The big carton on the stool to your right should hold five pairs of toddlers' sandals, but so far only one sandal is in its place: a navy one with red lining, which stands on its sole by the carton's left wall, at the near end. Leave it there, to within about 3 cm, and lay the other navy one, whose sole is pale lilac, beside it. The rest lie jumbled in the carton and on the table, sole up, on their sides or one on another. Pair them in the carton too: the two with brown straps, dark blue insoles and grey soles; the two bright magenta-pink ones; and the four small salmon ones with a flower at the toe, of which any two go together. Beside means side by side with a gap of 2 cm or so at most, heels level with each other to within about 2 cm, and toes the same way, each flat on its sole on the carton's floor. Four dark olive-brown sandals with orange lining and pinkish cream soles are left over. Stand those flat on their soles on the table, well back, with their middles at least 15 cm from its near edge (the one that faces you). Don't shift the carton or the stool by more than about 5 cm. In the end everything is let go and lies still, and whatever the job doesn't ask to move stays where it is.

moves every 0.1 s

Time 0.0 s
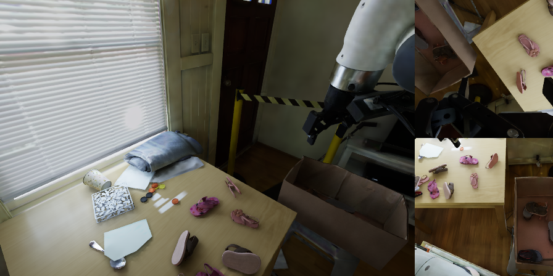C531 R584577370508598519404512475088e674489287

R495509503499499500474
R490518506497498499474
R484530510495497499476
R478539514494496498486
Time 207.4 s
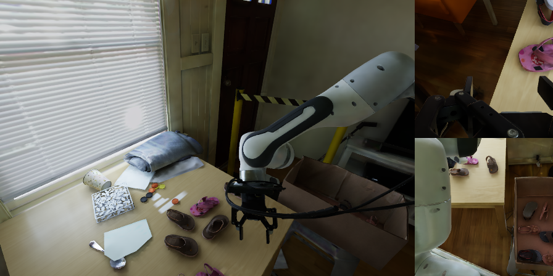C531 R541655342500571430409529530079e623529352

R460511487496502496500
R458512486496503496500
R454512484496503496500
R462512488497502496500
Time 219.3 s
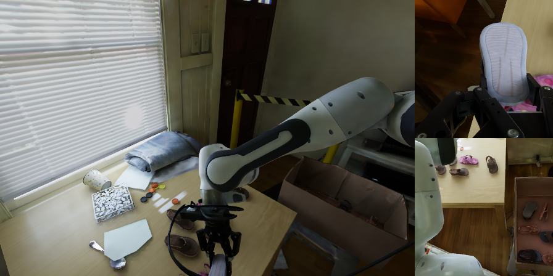C531 R516657328511579439416540537048e608541340

R538469534526497491490
R535472531524497492490
R530477526521497493490
R528481525521497494490
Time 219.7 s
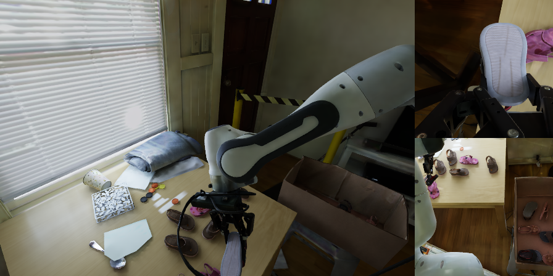C531 R527648339520589458420539545048e612527335

R527484525521497494490
R523487523519497495490
R523488524519497495490
R523489526520496495490
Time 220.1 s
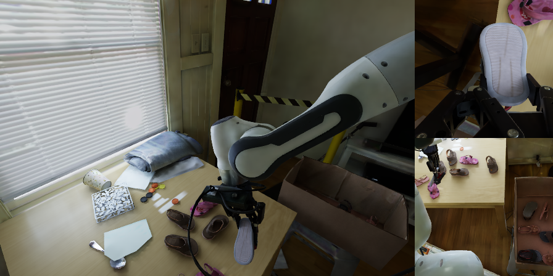C531 R537644349527593474423537552048e616519331

R519492523518496495490
R519494523519495495490
R519496525520495495490
R516498523518495496490
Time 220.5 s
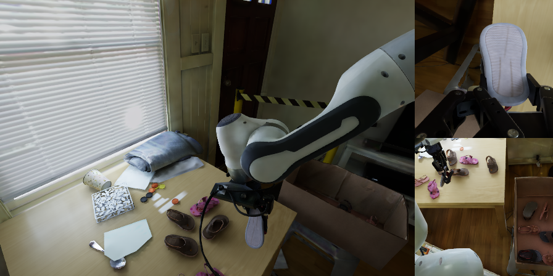C531 R547642359534594491425533558048e618515327

R517501524518495496490
R518503526519495496490
R516504525518495496490
R515508525519494496490
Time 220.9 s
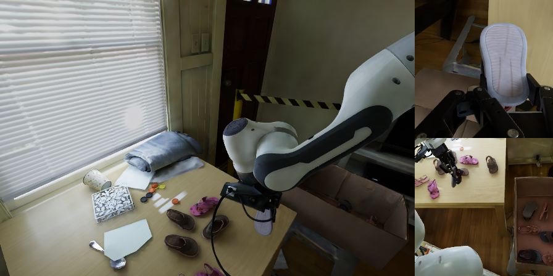C531 R556643369541591507427528563048e620513325

R515510526519494496490
R513511524518494496490
R513514525518494496490
R511517526518493496490
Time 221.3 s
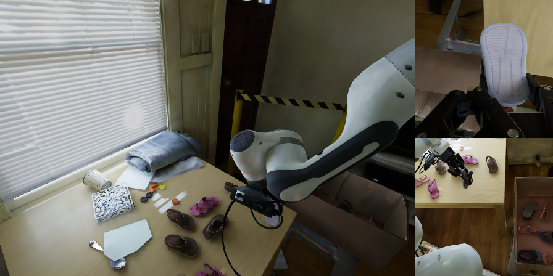C531 R566645378547585523429521567048e619513323

R510519526518493496490
R509523527518493495490
R508525529518493495490
R506527529518492495490
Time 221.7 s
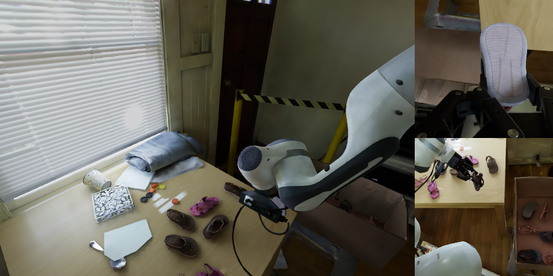C531 R576650387552577538429514569048e617514322

R504527529518492495490
R501525526516492495490
R497523523514492496490
R491519517511492497490
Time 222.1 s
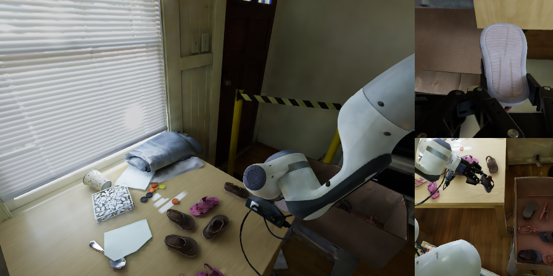C531 R584655396556567549429507570048e613519321

R487517514509492498490
R485515512508492499490
R484514511507492499490
R483514509506492499490
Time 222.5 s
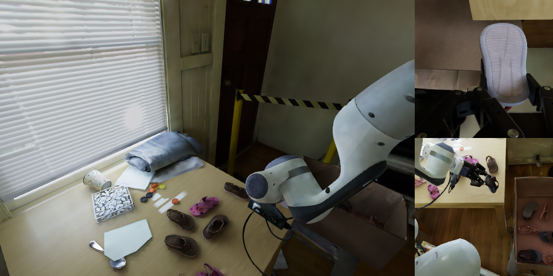C531 R587657399557562554429503571048e610522320

R482513508505492499490
R480512505504492499490
R479512505504492499490
R479512505504492499490
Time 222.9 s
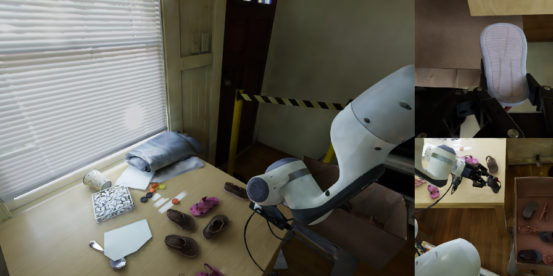C531 R589658401558560556429502571048e609523320

R480513506504492499490
R479512505503492499490
R477512504502492499490
R475511502502491500490
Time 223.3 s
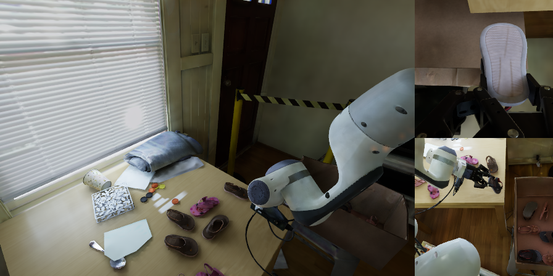C531 R591659402558558557429501571048e608525320

R474510501501491500490
R473509501501492500490
R474509500501492500490
R477508500501493500490
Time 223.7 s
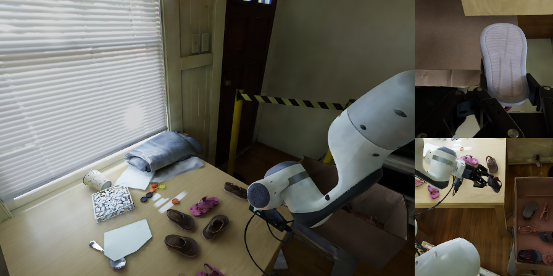C531 R587659402555558560426500568048e607525319

R484507501501495500490
R491505501
R497503502
hold
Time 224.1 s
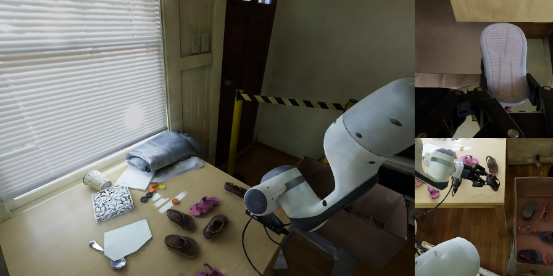C531 R584661403553557563424500565048e606528318

hold
R502499500
R502499500
R502499499
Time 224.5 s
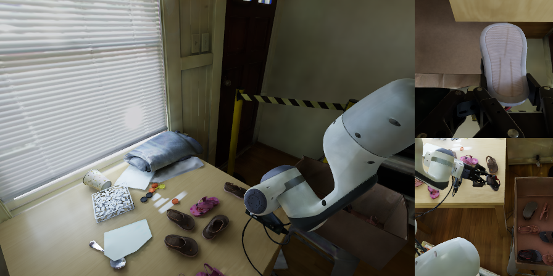C531 R584661403553557563424500565048e605528318

R501499499
R500499498
R500498498
R500498498
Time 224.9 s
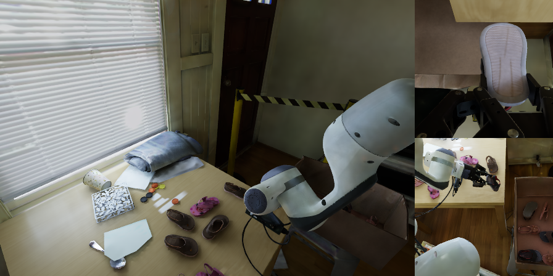C531 R584662403553557562424500565048e606528318

R500498498
R501498499
R501498499
R502498499
R502499499
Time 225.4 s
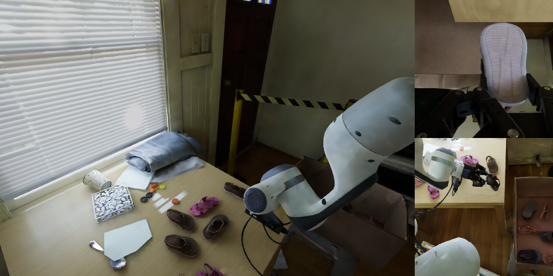C531 R584661403553557562424499565048e606528319

R502499499
R502500498
R502500498
R502500499
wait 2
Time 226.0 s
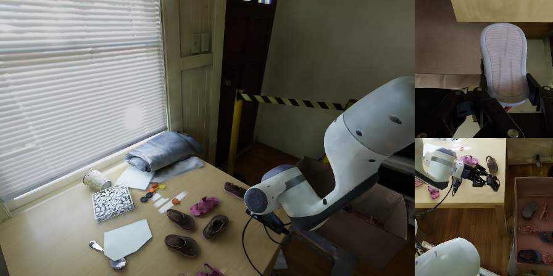C531 R584661403553557562424500565048e606528319

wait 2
R497507498
R495515495
R492524491
R489532489
R484533485
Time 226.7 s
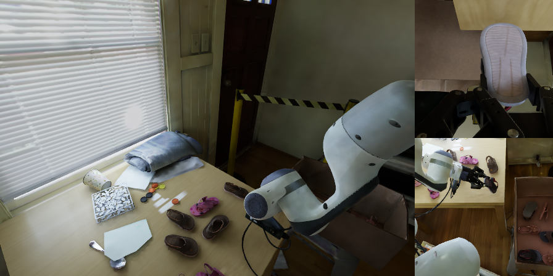C531 R583664399553558562424500565048e605529318

R478530483
R474527481e481532485
R473524479e481532482
R472528477500502499490
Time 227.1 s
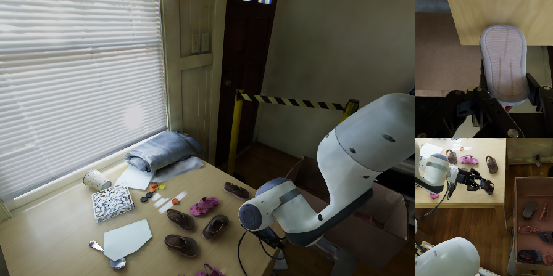C531 R578669394553558562424500565048e602533316

R471533475
R473539476
R476542479
R480539483e483540485
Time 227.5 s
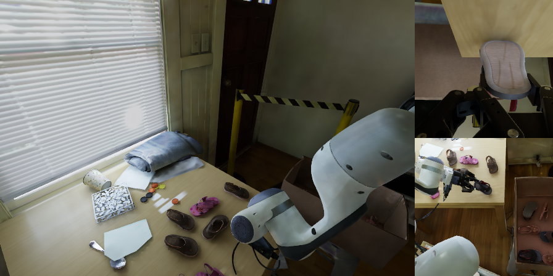C531 R572673388553558563424500565049e600538313

R484539487e484539486
R488537491
R490535494499501500490
R492532497
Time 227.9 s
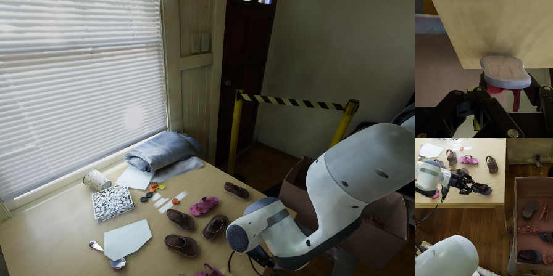C531 R570678384553558562424499565049e597543311

R493531498
R494528500e490530489
R495528500e490530488
R495528500
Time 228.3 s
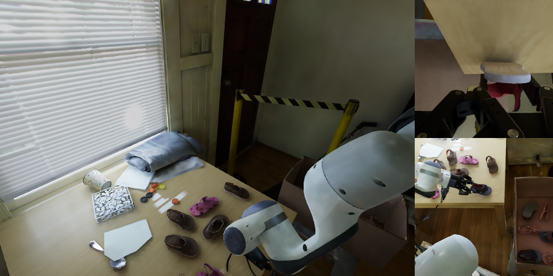C531 R569680383553558561425499566048e596545309

R496529500
R496527501
R497525502
R498522503
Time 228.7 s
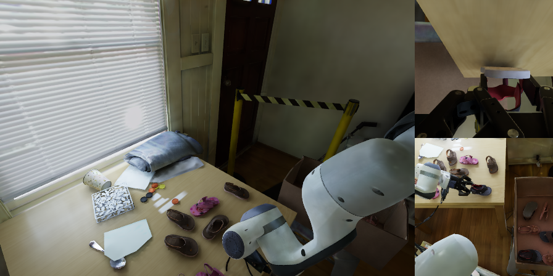C531 R568682383553558562425499566048e596548308

R499520504
R499519504499499499540
R500517504499499499540
R501513503500499498540
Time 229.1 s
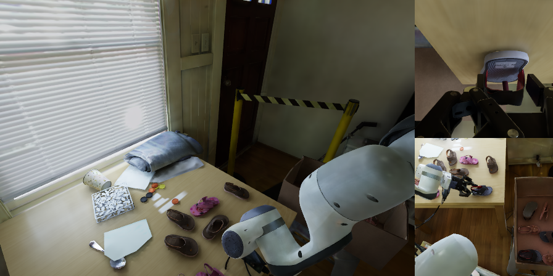C531 R568687384553559561425500566060e595551308

R501507501500500498533
R499499498501500499524
R498494497500500500516
R500492497500500500507
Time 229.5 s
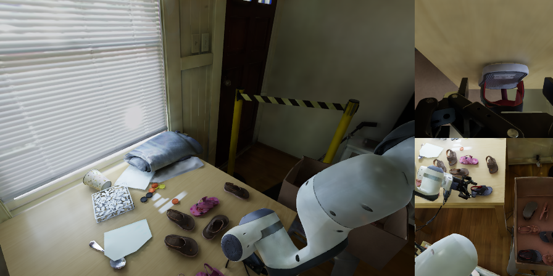C531 R567689384552559562424500565088e594554307

R502493497
R504494498
R504494498
R505494498
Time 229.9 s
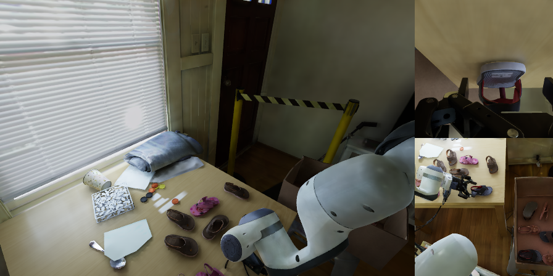C531 R566688384552559562424499565088e594554307

R505495498
R505497498
R504499498
R502500498
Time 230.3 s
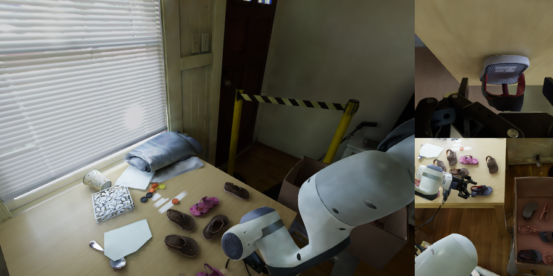C531 R568687384553559561424500565088e595552307

R501501499
R499502499
R499502499
hold
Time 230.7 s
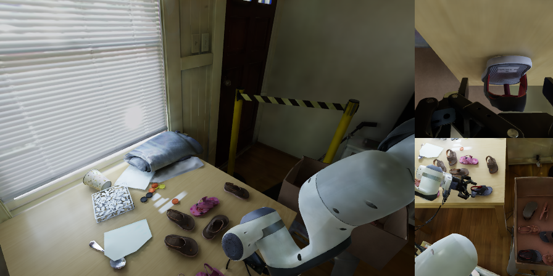C531 R568687383553559561424500565088e595552307

hold
R499501502
R499500502
R499500502
R498500501
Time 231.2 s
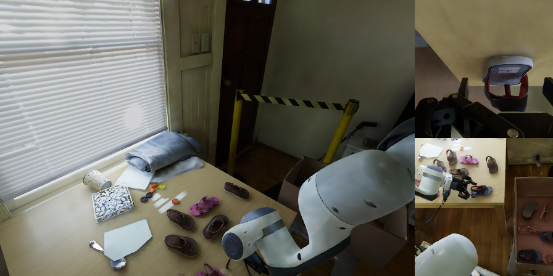C531 R568687383553559561425500566088e595552307

R498500501
R498500501
R498500501
R498500501
R498500501
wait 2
R495495495498500502500
R491490489495500505500
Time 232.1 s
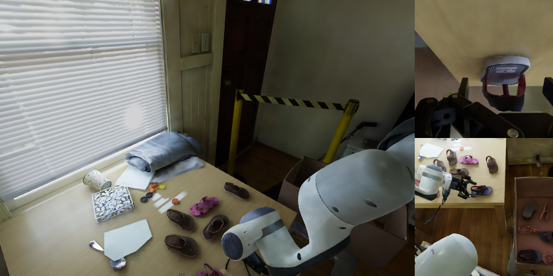C531 R567687383553560561424500565088e595551308

R485478483489500509500
R483468479484500514500
R491468485479497511472
R501471491476493507472
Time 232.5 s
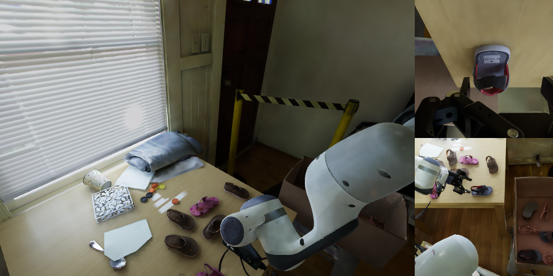C531 R560679380545570555422501563080e598541311

R509481495475489502475
R513489496475486500485
R513495496475483499494
R511497496476482499500
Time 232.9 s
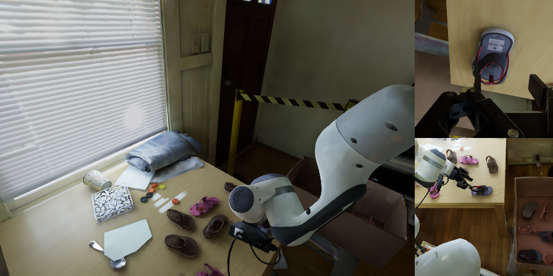C531 R562675382540581543415516550060e604531320

R510496497477481499500
R510495498478480499500
R510494499478480500500
R511494500478480501500
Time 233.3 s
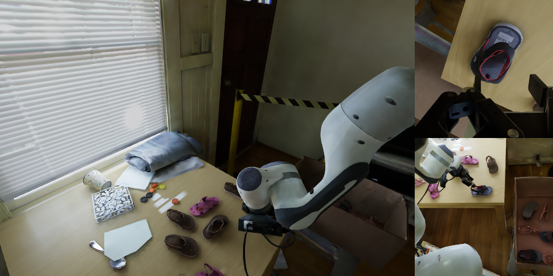C531 R563673384535588533407527527060e610526328

R512494501478480502500
R512494502478480502500
R513494502479479503500
R512494502480479503500
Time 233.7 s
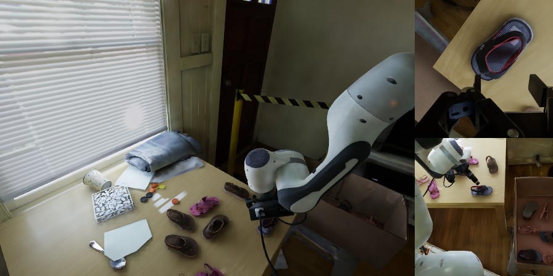C531 R566670388529593522404530500060e617522337

R512494502480479504500
R512495502481479505500
R511495502481479506500
R512495502482479506500
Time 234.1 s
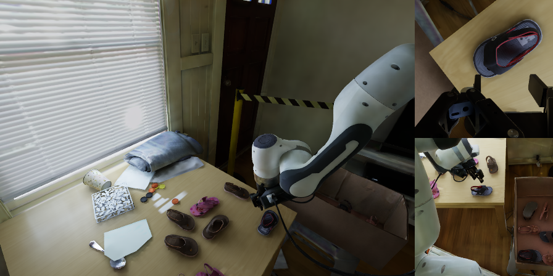C531 R568667391523597510407525473060e625519344

R511495502482478507500
R510496502484479507500
R508498499488485506500
R508499498489488505500
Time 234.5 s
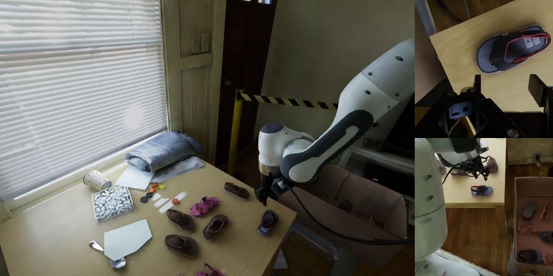C531 R570665395517599500414515452060e632518351

R507500495490489505500
R506500495490489505500
R508500496491490504500
R508500497491491504500
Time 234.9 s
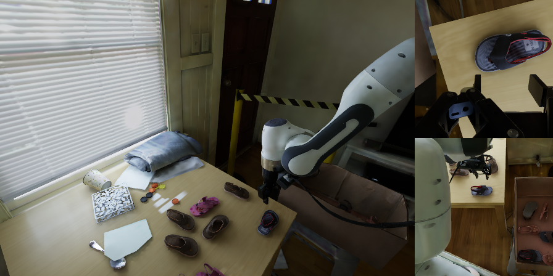C531 R571664396512599495420507440060e636518354

R508501496492493503500
R507501495492494502500
R506503494494496501500
R504504493495499500500
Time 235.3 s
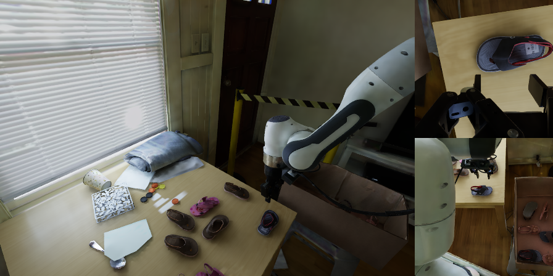C531 R572663397510599491425502434060e639518356

R503504493496501500500
R502505492497502500500
R502505493497502500500
R502505493497502500500
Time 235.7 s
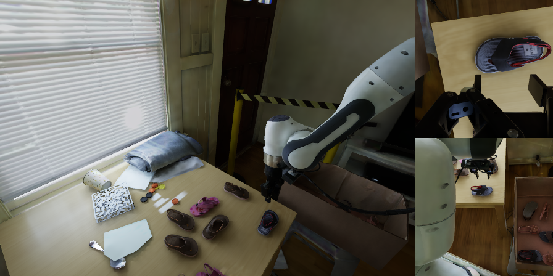C531 R572663397510599490425500434060e639518356

R502505494
R502505496
R502504498
R501504500
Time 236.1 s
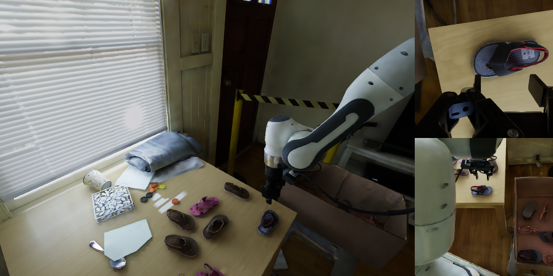C531 R573663395510599487424499435060e639518356

R500503501
R499502501
R498501501
R498500502
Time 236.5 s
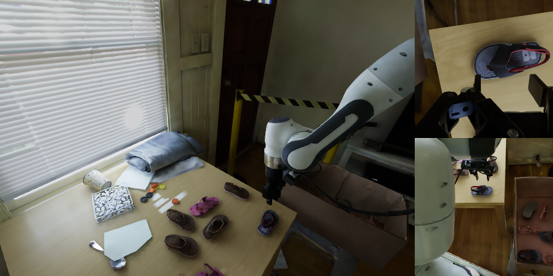C531 R573664395510599487425500434060e639518355

R498500502
R498500502
R498500502
R498500502
R498500502
R498500502
hold
